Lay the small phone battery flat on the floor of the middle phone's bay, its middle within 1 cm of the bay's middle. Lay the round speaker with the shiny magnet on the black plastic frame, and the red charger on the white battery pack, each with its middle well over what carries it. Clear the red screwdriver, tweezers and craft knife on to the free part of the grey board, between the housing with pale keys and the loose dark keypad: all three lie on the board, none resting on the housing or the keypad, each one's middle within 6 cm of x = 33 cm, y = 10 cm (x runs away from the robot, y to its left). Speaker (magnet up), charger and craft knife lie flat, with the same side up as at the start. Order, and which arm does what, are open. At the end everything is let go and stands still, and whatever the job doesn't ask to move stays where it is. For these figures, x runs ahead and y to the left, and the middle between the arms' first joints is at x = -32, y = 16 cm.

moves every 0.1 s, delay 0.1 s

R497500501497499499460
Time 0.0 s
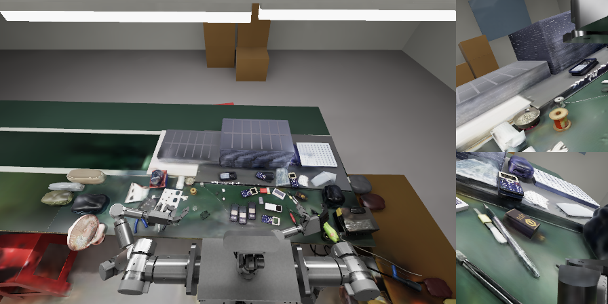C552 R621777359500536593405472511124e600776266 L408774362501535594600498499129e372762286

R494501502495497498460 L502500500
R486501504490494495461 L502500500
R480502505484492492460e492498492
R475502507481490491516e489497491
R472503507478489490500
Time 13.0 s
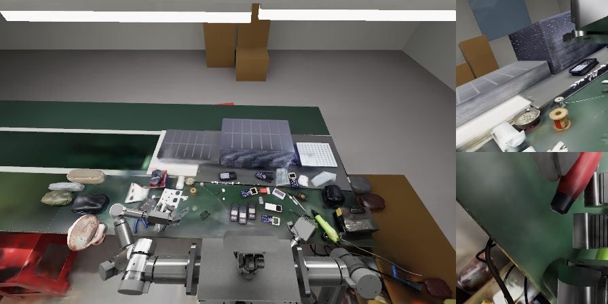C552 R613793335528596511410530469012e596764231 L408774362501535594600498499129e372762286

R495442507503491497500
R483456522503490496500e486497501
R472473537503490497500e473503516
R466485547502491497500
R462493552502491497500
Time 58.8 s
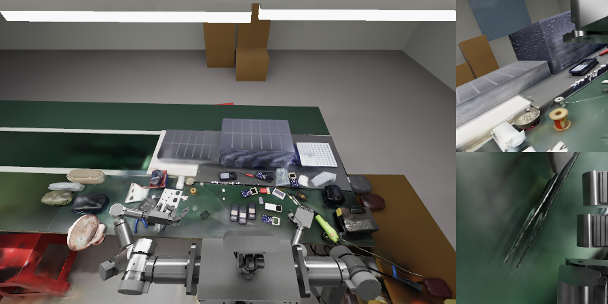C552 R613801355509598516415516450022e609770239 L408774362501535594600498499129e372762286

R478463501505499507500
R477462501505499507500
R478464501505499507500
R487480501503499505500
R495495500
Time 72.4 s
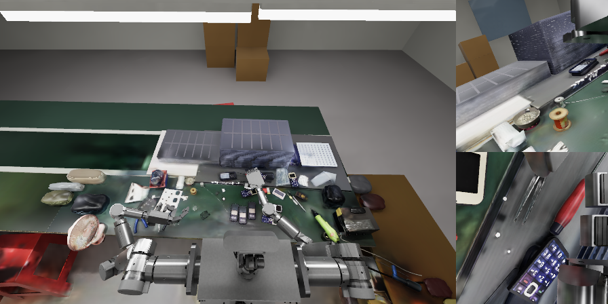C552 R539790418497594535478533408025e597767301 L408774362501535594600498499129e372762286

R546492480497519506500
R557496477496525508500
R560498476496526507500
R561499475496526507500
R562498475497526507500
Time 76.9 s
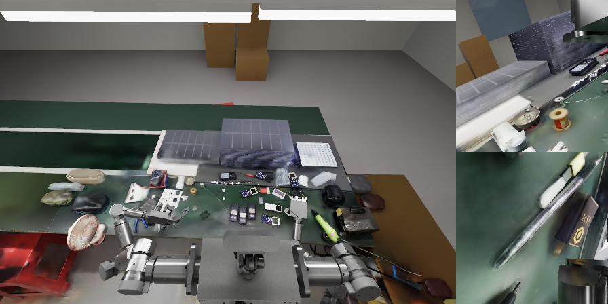C552 R611800377521587544440547435078e628774256 L408774362501535594600498499129e372762286

R500493499
R498487499
R496483499499501501500
R493479498498502503460
R491477497498502504460
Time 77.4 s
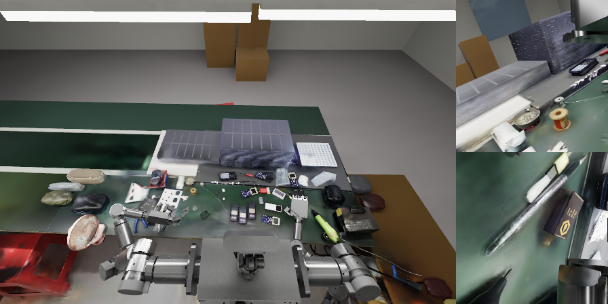C552 R611793376522587543439547436052e626774254 L408774362501535594600498499129e372762286

R489483496497504507505
R488489496496507509493
R482495494494511513500
R477498493492513516500
R478499494492513515500
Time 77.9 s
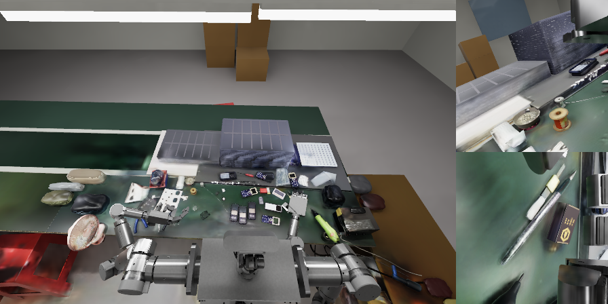C552 R603786374513593533425531442029e610774252 L408774362501535594600498499129e372762286

R481500494493512514500
R491505495495508509500e477496507
R499511497497505504500e493499505
R504513498498502501500
R505511499498501500500
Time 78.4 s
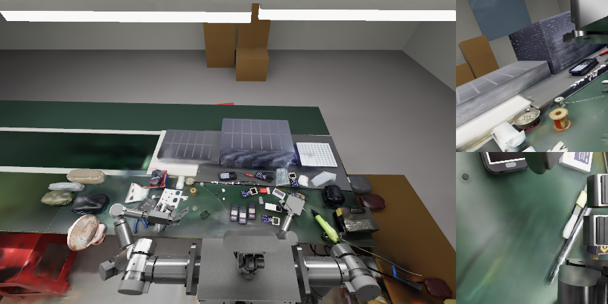C552 R597789371501597523413512453029e594773254 L408774362501535594600498499129e372762286

R504506499
hold
hold
hold
R503500506501498498540
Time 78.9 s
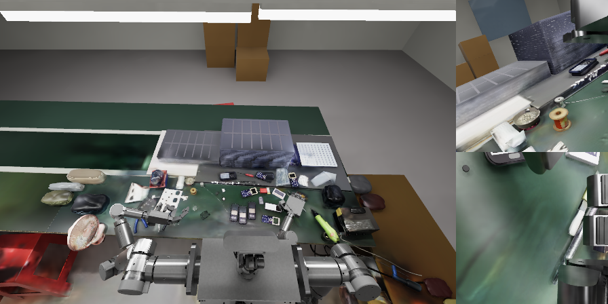C552 R598791371501598521412511453029e595773255 L408774362501535594600498499129e372762286

R507501511503496496540
R516500524506492491528
R523500535507488487514
R526500541509486485506
R528501544510485484500
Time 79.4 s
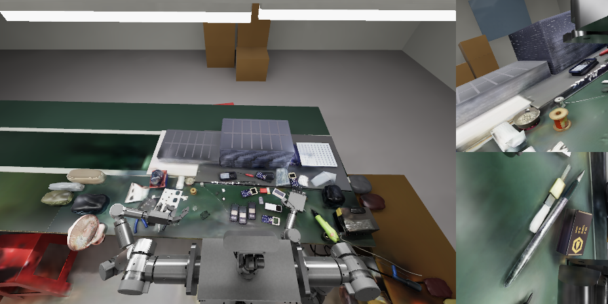C552 R606792383511594531422528443078e608775260 L408774362501535594600498499129e372762286

R525503535507489487500
R517506523504492490500
R512509518503495494500
R510513515502497496500
R507510508501498497500
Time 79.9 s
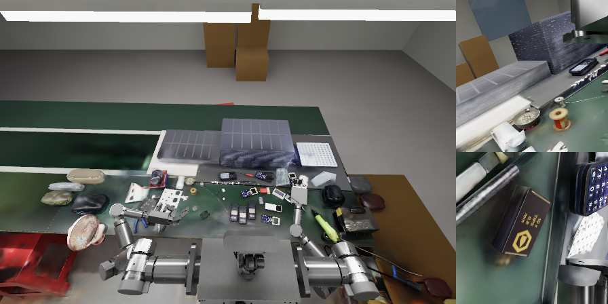C552 R615796398520588543439546435078e627775271 L408774362501535594600498499129e372762286

R503507503
R499505500
R498503498
R498503498
R497503498
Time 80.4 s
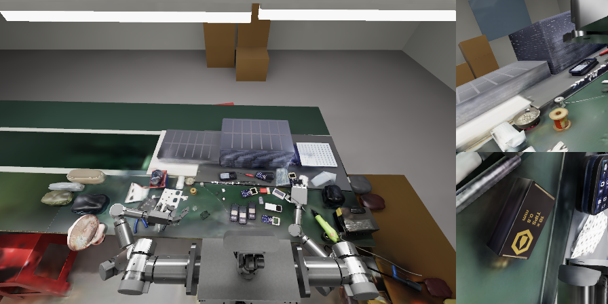C552 R617799399522587544441548435078e628775274 L408774362501535594600498499129e372762286

R497503498
R498503498
R498502496
R498501495
R498501493500500501505
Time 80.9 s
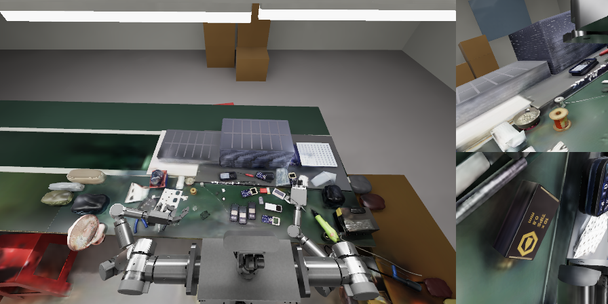C552 R616799398522587545441549436074e628775273 L408774362501535594600498499129e372762286

R498500492
R498501495
R499501498
hold
hold
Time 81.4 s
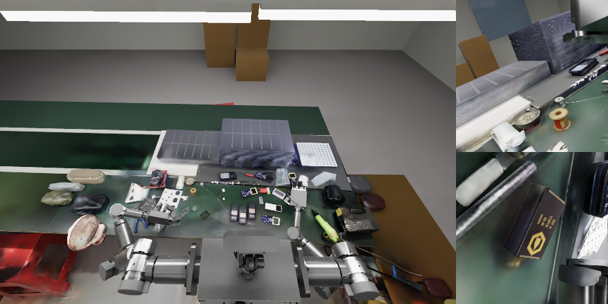C552 R615799395522587545440548436074e628775272 L408774362501535594600498499129e372762286

hold
R500493502500500499500
R499486503
R498490516501500499500
R498496529502500498500
R499499525
R500503516
